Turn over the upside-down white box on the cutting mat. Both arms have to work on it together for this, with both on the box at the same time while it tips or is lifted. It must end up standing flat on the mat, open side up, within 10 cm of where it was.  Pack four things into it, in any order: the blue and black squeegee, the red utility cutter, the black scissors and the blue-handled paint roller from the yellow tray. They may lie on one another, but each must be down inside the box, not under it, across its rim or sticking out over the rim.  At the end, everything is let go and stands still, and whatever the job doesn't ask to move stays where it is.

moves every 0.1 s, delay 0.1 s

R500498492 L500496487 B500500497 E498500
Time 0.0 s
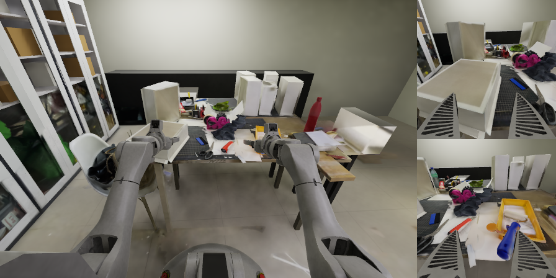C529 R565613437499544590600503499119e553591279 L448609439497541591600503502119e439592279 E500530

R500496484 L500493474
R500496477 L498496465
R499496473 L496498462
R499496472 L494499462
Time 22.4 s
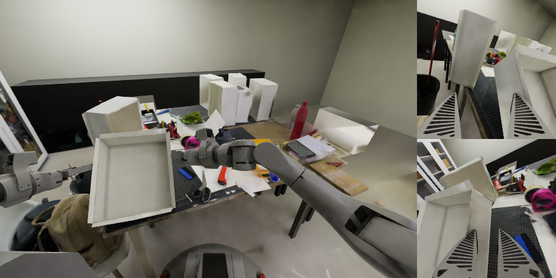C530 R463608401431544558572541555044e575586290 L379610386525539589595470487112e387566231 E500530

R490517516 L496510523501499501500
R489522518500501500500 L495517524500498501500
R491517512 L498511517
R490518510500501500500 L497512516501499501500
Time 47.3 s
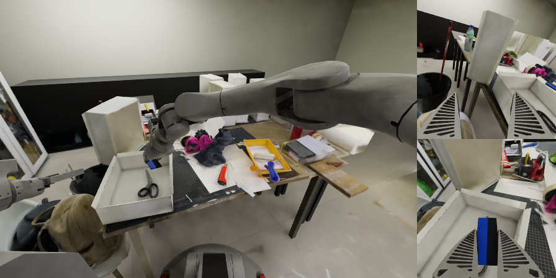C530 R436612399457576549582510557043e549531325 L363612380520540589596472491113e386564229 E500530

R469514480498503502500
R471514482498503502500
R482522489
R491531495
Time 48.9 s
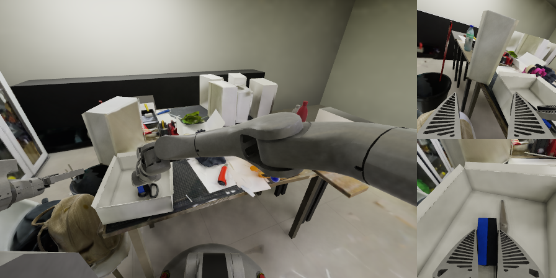C530 R424637393457576550584512553043e535551315 L363612380520540589596472491113e386564229 E500530

R498507496
R498502497499500501518
R497498498500500501518
R497498499500500501511
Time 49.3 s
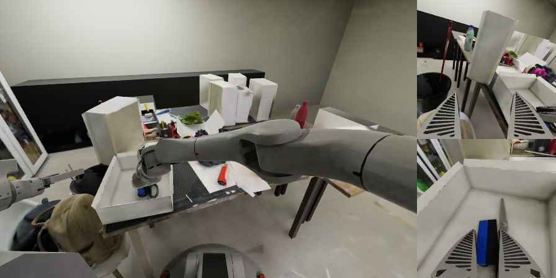C530 R424640392457576549584513553054e534553313 L363612380520540589596472491113e386564229 E500530

R498498500
R499498501
R499498501
hold
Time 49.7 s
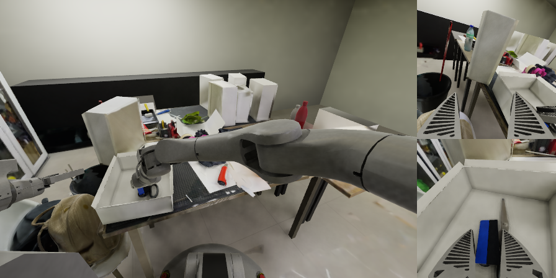C530 R424639391457576549584513553060e535552314 L363612380520540589596472491113e386564229 E500530

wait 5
R501486500
R501473500
R503457502
R505447501
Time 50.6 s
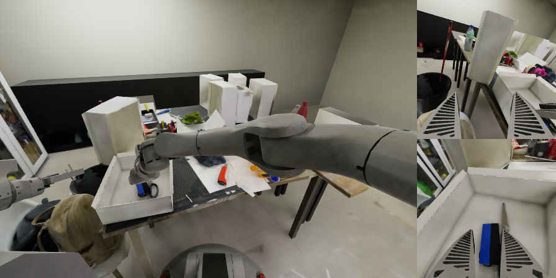C530 R424629391457576549584514553060e538549317 L363612380520540589596472491113e386564229 E500530

R521453503500501500500
R537464504499503500500e538489516
R544482506498505500500e540497511
R542498504497505500500
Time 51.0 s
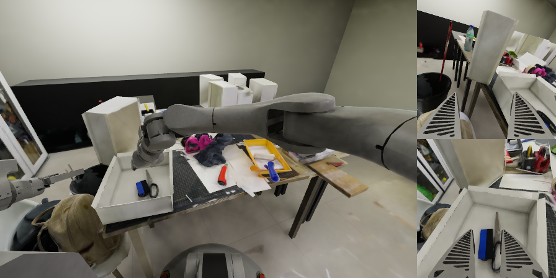C530 R434614392458576550586515549060e549543322 L363612380520540589596472491113e386564229 E500530

R540502503497505500500
R526501503499503500500
R525501502499503501500
R532501502498504501500
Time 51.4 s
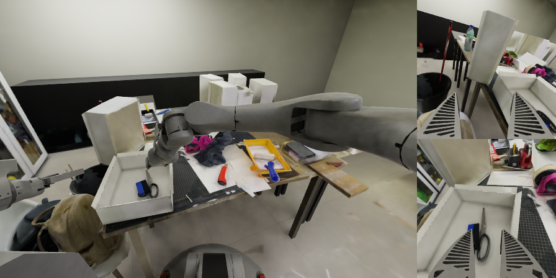C530 R445614392460577550588517545060e560543323 L363612380520540589596472491113e386564229 E500530

R539501504498505501500e533492501
R526501502498503500500e522488502
R526499504499503500500
R531499502498503501500
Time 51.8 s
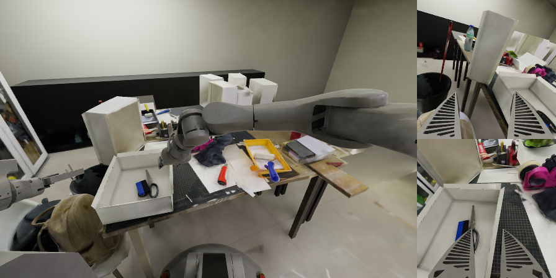C530 R458613393461577550590519540060e572541323 L363612380520540589596472491113e386564229 E500530

R539503502497505500500
R527502502499503500500
R526500502499503500500e521488498
R532501502498504501500e526486496
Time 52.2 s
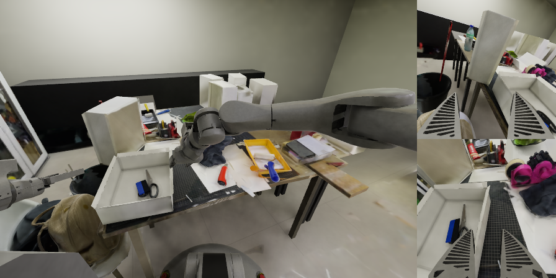C530 R470615393464579550592520535060e581539321 L363612380520540589596472491113e386564229 E500530

R537497505498505501500
R525499503499503501500
R526502502499503500500
R532502501498503500500
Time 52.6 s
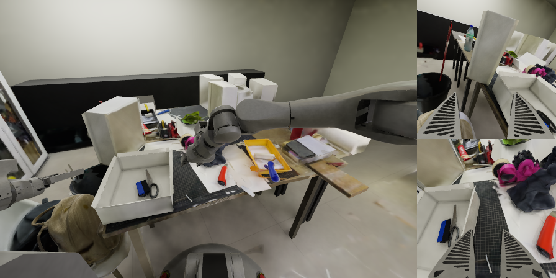C530 R482614394465579550593522530060e590536319 L363612380520540589596472491113e386564229 E500530

R539502502498504501500e527489489
R526503500498503500500e518488493
R525498503499504501500
R531499502498504501500
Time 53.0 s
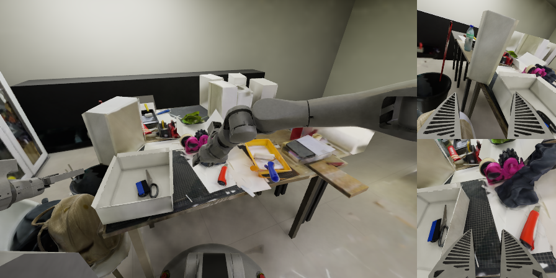C530 R493614395467580551594524524060e598534315 L363612380520540589596472491113e386564229 E500530

R539502501497504501500
R525502499
R526503499498503500500
R531503498497503500500
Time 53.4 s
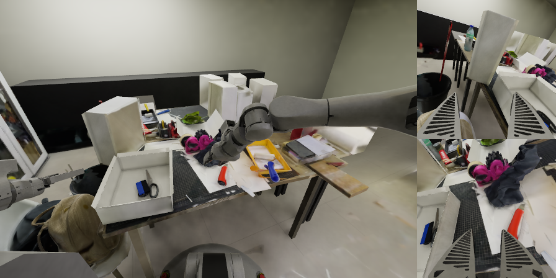C530 R506614396469580551595525519060e606532310 L363612380520540589596472491113e386564229 E500530

R538503499497504500500
R525502499498503500500
R524502499498503501500
R531502498498503501500e516493486
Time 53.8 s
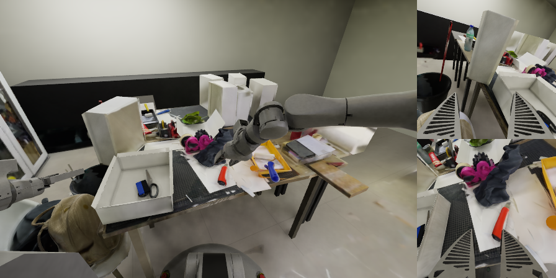C530 R517613396471581550596526513060e612531305 L363612380520540589596472491113e386564229 E500530

R538503499497504501500e517493483
R524499500498502501500
R525501500498503500500
R532502500498504500500
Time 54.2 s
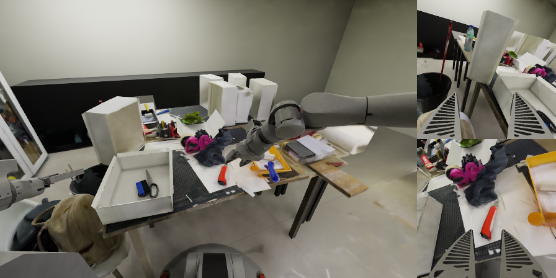C530 R528614396472582550596527509060e616530300 L363612380520540589596472491113e386564229 E500530

R538502501497504501500
R526502500498503501500
R526502500498503501500
R531503499497503501500
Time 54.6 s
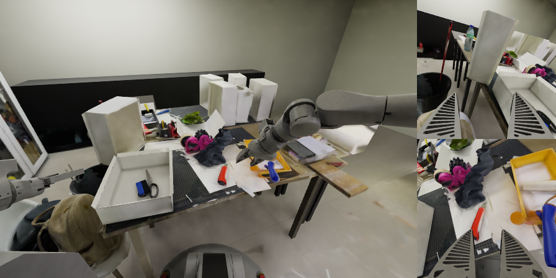C530 R541614397474583549596529503060e621529295 L363612380520540589596472491113e386564229 E500530

R538503500497504500500
R525502499498503500500
R524504499498504501500
R531506499497504502500
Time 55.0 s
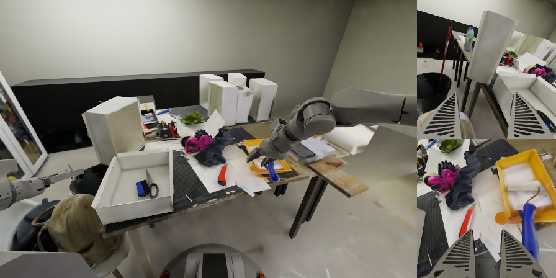C530 R552614398476584549596529498060e623529290 L363612380520540589596472491113e386564229 E500530

R535507499497505501500
R525505499498503501500
R519506499498503501500
R519507499498503500500
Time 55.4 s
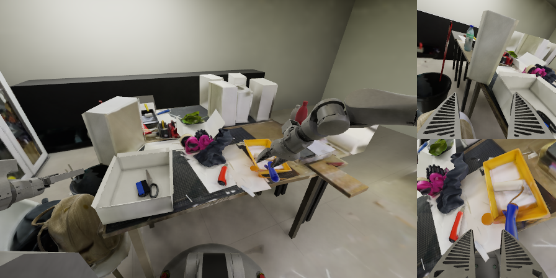C530 R563616398477585548595530492060e625529287 L363612380520540589596472491113e386564229 E500530

R517507498498502500500
R514507497498502501500
R512506498
R510506497498501501500
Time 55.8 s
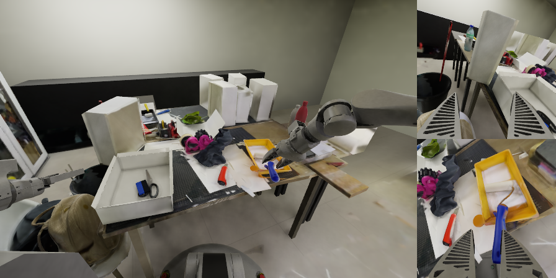C530 R569617399478585548594531488060e626529285 L363612380520540589596472491113e386564229 E500530

R508506497
R507506497498501500500
R507506497
R507506496
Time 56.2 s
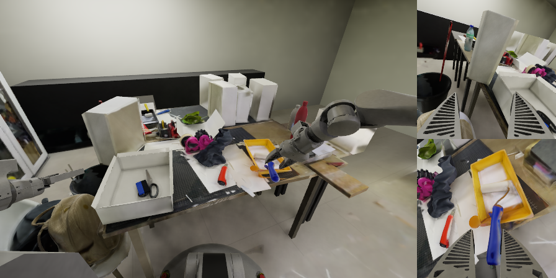C530 R572618399479585547594531487060e626530285 L363612380520540589596472491113e386564229 E500530

R505505496498501500500
R503505497
R501504497
R500504497
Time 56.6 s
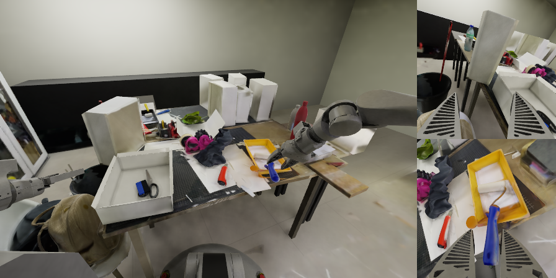C530 R574618399480586547594531485060e626530285 L363612380520540589596472491113e386564229 E500530

R500504497
R499504496
R499502497
R499501498
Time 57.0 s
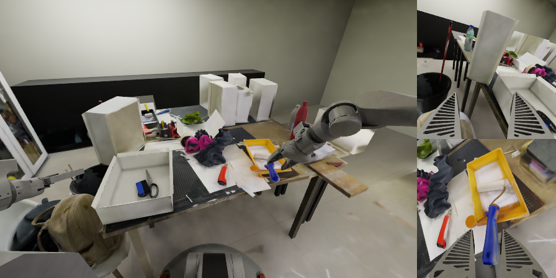C530 R574619398480586546594530485060e626530285 L363612380520540589596472491113e386564229 E500530

hold
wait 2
R498505506500499501500
R495511512
R497516509
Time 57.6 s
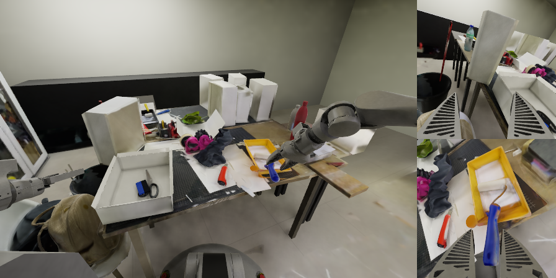C530 R573621400478586546594531486060e625530286 L363612380520540589596472491113e386564229 E500530

R499516504
R501513503
R501508503
R501506503
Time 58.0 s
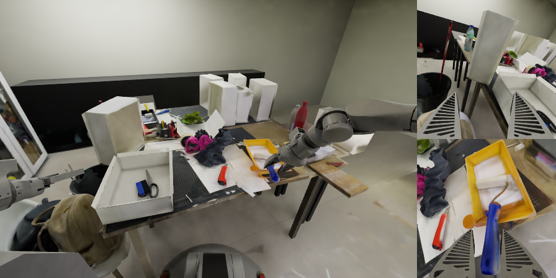C530 R572626400478586545594531486060e624532288 L363612380520540589596472491113e386564229 E500530

R502506503
R502507503
R501507503
R501506503
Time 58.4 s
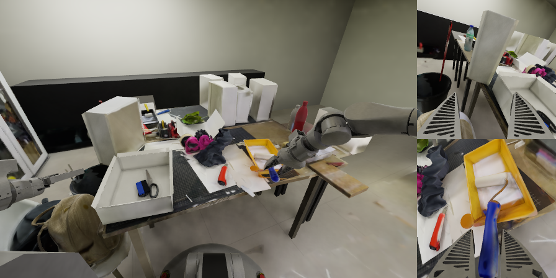C530 R572629400478586545594531486060e624532289 L363612380520540589596472491113e386564229 E500530

R501506502
R501504502501500500460
R501501503501500500460
R501499503501500500461
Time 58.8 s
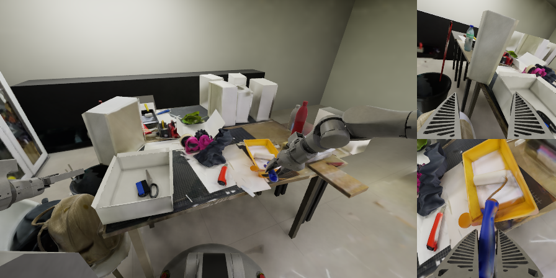C530 R572631400478586545594531486039e624533289 L363612380520540589596472491113e386564229 E500530

R501499503501500500462
R501499503501500500462
R501499503501500500462
R501499502
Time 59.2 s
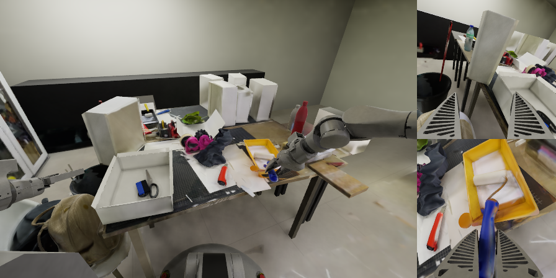C530 R572630401478586546594531487039e624533289 L363612380520540589596472491113e386564229 E500530

hold
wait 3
R500486500
R500473500
R498455500
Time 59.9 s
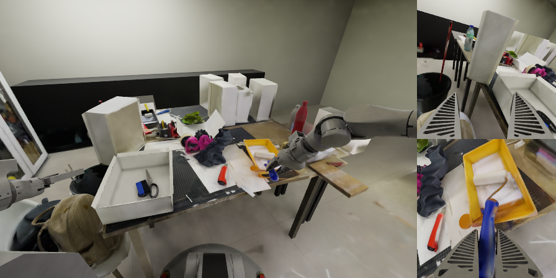C530 R573627400479586546594531486039e624531288 L363612380520540589596472491113e386564229 E500530

R495443501501498500490
R483454500503493501490
R472470497504489501490
R469480494503489501490
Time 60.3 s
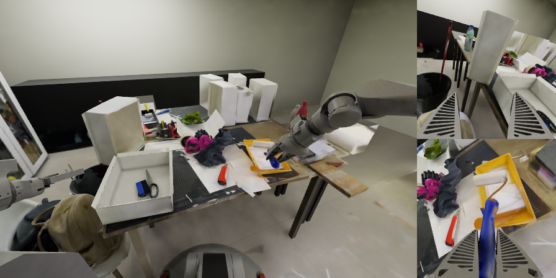C530 R567611400474585546595532494039e625527288 L363612380520540589596472491113e386564229 E500530

R466486495502492501490
R462492495502495501490
R460495495502496501490
R474496496
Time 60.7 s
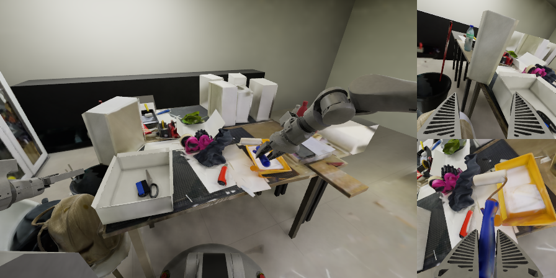C530 R555608398470583546594533502039e624526289 L363612380520540589596472491113e386564229 E500530

R474497496500497500490
R467497496501497500490
R460497494501497501490
R473498495
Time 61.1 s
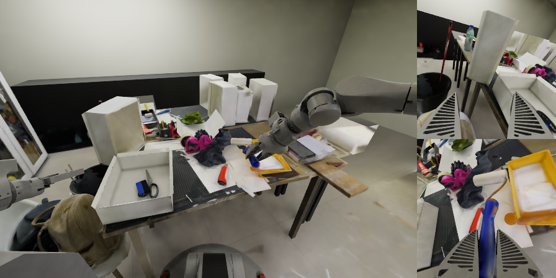C530 R542607396467583545594533507039e622527293 L363612380520540589596472491113e386564229 E500530

R474498496501498500490e494506508
R467497495501497500490
R461502491500496501490
R474500494
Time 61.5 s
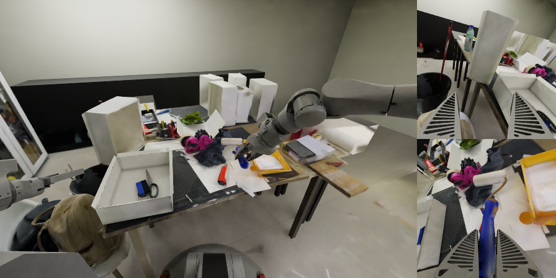C530 R530607394465582545594534510039e619528297 L363612380520540589596472491113e386564229 E500530

R474498495501498500490
R467497495501497500490
R459497493501496501490
R473497495
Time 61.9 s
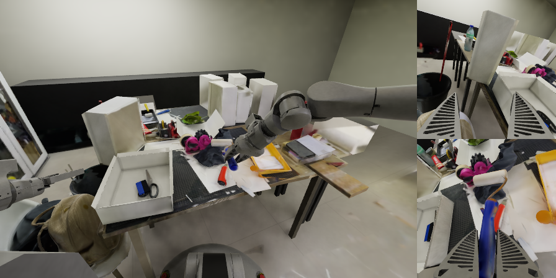C530 R519607393464581545593534514039e616529302 L363612380520540589596472491113e386564229 E500530

R473498494500498500490
R467498494501498500490
R460498493501497501490
R473498494
